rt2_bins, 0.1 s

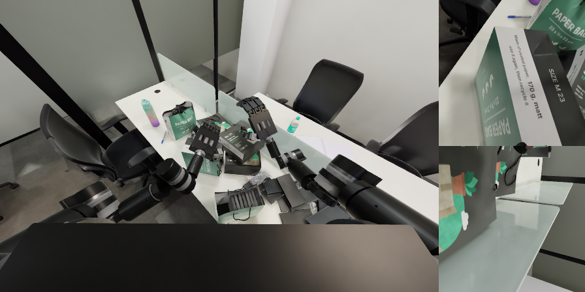R 757 -145 331, 29 95 -8, 93 -26 27, 102, tips -35 86 166, 27 196 216, 24 223 192, 24 241 160. L 583 65 289, 30 -64 -71, -86 -50 9, 122, tips -34 -91 164, 68 -223 214, 64 -250 188, 61 -267 155. Base. Camera 113 1 962, 59 0 -81, 0 -100 0

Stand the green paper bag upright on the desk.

0 128 129 127 128 128 128 32 128 128 128 128 128 128 128 128 128 128 128 128 128 128 126 128 128 128 0 128 128 128 128 128 128 128 128 128 128 128 128 128 128 128
